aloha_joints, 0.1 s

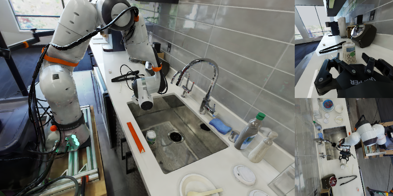R joints 10 31 -1 -137 112 103 17, 469 305 268, 26 96 -13, 96 -27 -11, 88. Camera 123 -592 803, 34 75 -57, 93 -37 6
[0.170, 0.536, -0.010, -2.395, 1.960, 1.790, 0.296, 1.00]

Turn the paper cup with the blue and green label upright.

[0.189, 0.547, 0.014, -2.372, 1.993, 1.819, 0.299, 1.00]
